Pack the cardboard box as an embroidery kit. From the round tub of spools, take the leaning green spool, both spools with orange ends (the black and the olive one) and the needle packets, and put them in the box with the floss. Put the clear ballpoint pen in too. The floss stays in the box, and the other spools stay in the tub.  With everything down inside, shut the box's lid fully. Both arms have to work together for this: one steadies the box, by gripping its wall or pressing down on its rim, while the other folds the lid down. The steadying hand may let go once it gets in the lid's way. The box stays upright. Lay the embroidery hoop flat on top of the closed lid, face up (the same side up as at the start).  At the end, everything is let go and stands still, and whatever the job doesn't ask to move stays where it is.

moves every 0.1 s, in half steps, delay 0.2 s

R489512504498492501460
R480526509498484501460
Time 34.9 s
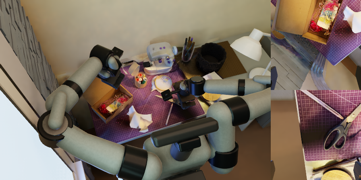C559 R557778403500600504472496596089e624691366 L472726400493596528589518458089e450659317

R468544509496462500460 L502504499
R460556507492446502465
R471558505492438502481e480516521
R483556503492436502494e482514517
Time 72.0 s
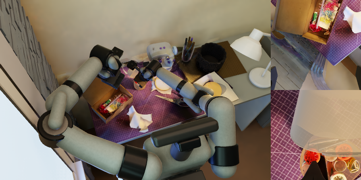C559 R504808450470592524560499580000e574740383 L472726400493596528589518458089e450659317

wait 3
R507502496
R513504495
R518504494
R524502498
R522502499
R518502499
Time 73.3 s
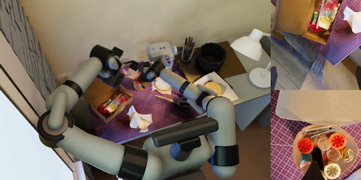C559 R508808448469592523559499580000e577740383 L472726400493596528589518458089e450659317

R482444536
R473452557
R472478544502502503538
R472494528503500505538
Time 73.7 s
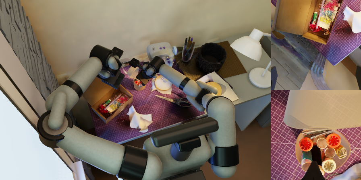C559 R507803451471593522560500580000e576737384 L472726400493596528589518458089e450659317

R487500514503500501529
R498496508502500499509
R495488507
R495488507
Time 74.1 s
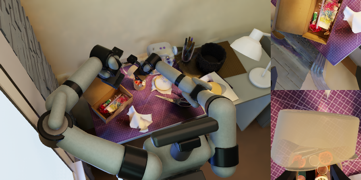C559 R504803455470593522560501580036e570733386 L472726400493596528589518458089e450659317

R498490508
R500490507
R499492505
R499496503
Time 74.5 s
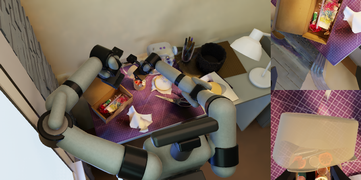C559 R503802455470593522560500580036e570733386 L472726400493596528589518458089e450659317

R499496503
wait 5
R500504500
R498506501
R493512500
R492516498
R489518497
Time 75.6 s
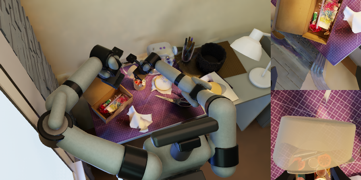C559 R503802456469592523560500580036e570733386 L472726400493596528589518458089e450659317

R489520497
R493516495
R494512494
R495508496
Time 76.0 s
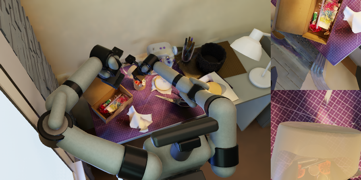C559 R502805456470592524560499580036e567733386 L472726400493596528589518458089e450659317

R497508495
R500508496498502501485
R502508496498502501485
R502508496498500501491
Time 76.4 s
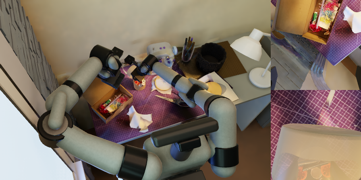C559 R500805456469592524560499580030e567733386 L472726400493596528589518458089e450659317

R502508496
R502506496
R502506496
R502498496
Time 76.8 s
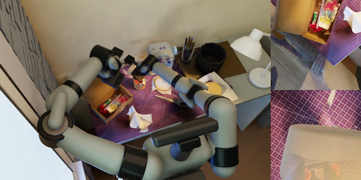C559 R500805456469592524560499580021e567733386 L472726400493596528589518458089e450659317

R502492496
R506480499
R505470501
R503468505
R504472507
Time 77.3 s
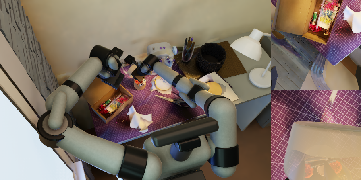C559 R501803455468592522560501580021e568734386 L472726400493596528589518458089e450659317

R502480508
R504486507
R504490507
R504490507
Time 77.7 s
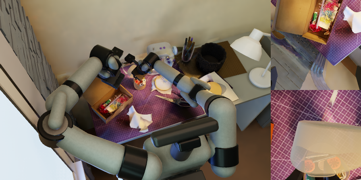C559 R500801455468592522559501581021e569733386 L472726400493596528589518458089e450659317

R501492506
R501492506
R500492504
R499494503
hold
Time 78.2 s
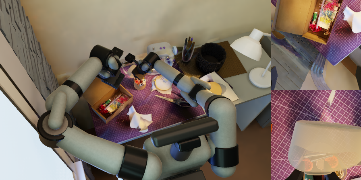C559 R501800455468592523560500580021e569733386 L472726400493596528589518458089e450659317

hold
hold
hold
R504504500500500500520
R504508500500500500520
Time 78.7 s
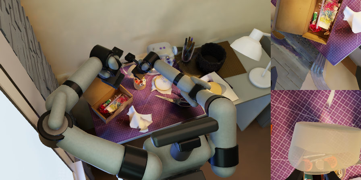C559 R501800456468592523560500580021e569733386 L472726400493596528589518458089e450659317

R507514500500500500512
R507518500
R504526502
R497530502
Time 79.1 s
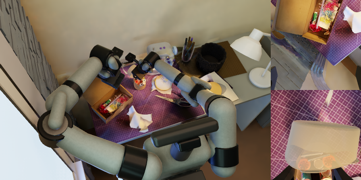C559 R502800456468592524560500580039e569733386 L472726400493596528589518458089e450659317

R491524501
R479514496
R485506497
R492504498
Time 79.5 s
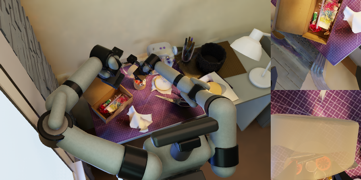C559 R503805457470592524561499579039e568733386 L472726400493596528589518458089e450659317

R495504496
R495504496
R496504498
R495504496
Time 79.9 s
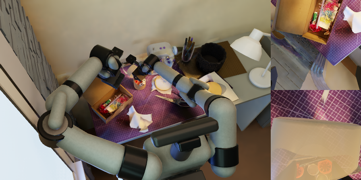C559 R502805457470592524560499580039e567733386 L472726400493596528589518458089e450659317

R496504498
R496502498
R498502497
hold
hold
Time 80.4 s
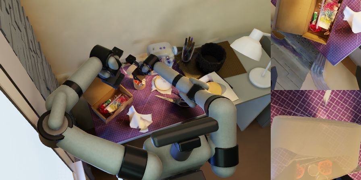C559 R502805457469592524560499580039e567733386 L472726400493596528589518458089e450659317

R502496496
R504490495
R505484497500500500508
R509482499501502497508
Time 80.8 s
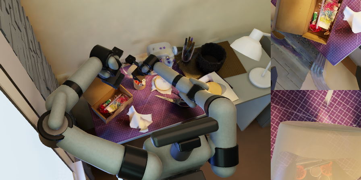C559 R501805456468592523559501580039e567733386 L472726400493596528589518458089e450659317

R507488500501502497505
R503492505
R506496506
R503494505
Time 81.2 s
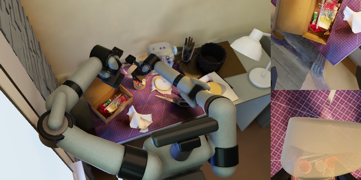C559 R501803455468592522560501580046e569734386 L472726400493596528589518458089e450659317

R503496505
R503496505
R503496505
R502496503
R502498503
hold
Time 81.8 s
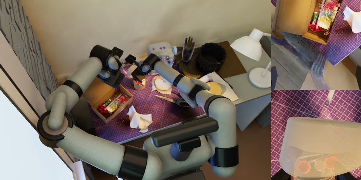C559 R502803456468592523560501580046e569734386 L472726400493596528589518458089e450659317

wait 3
R501502502
R498506501
R497510502
R492512502
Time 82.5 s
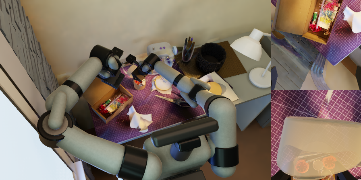C559 R503804456469592523560500580046e568733386 L472726400493596528589518458089e450659317

R489508502
R487504501
R488502500
R489500497
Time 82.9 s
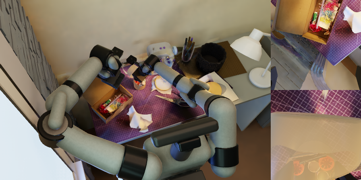C559 R503806457471593524561499579046e567733386 L472726400493596528589518458089e450659317

R489498497
R489498497
R489498497
R489498497
R494498497
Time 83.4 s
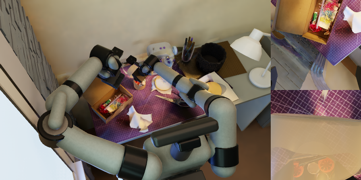C559 R503807457470593524561499579046e567733386 L472726400493596528589518458089e450659317

R496500498
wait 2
R497498499
R496498500
R493498500
R493498500
R497498502
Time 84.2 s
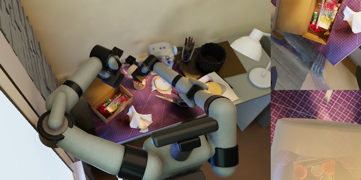C559 R501806456470592523560500580046e567733386 L472726400493596528589518458089e450659317

hold
R501498502500500500475
R501498502501500502475
R501498502502500499486
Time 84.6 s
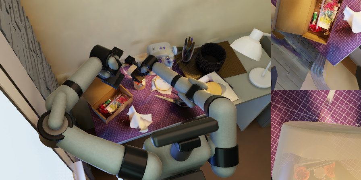C559 R501806456470592523560500580035e566733386 L472726400493596528589518458089e450659317

R498498501500500500493
R503500501500500500493
R503500501500500500493
R500488500500500500504
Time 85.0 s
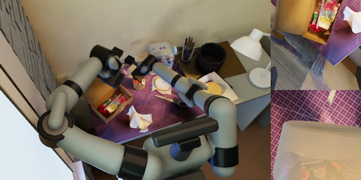C559 R500806456469592523560500580028e566733386 L472726400493596528589518458089e450659317

R502476499
R504466500
R508466502
R509482504
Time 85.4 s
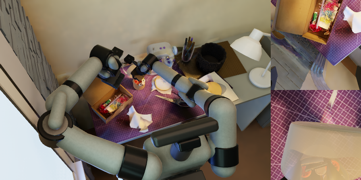C559 R500803456468592523559501581028e567733386 L472726400493596528589518458089e450659317

R509496504
R506500503
R508502502
R505500501
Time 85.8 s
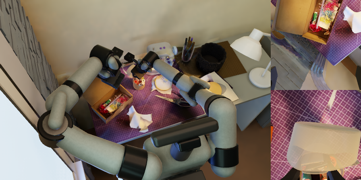C559 R500800456468592523559500581028e568732387 L472726400493596528589518458089e450659317

R505500501
R505502501
hold
hold
hold
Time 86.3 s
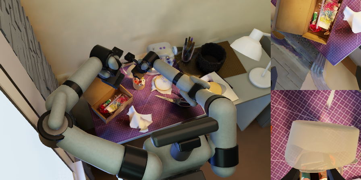C559 R500800456469592523559500580028e568732387 L472726400493596528589518458089e450659317

hold
R500482500
R502466499
R501438502
R502424499504498502500
R501430474506490510500
R501448446505484516500
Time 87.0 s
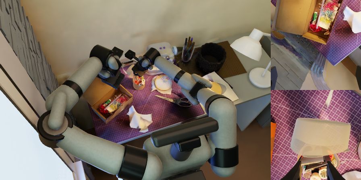C559 R501792456469592523560500580028e571731387 L472726400493596528589518458089e450659317

R498480413504472528500
R493500396508462537500
R479516396506456543500
R470524409506456543500
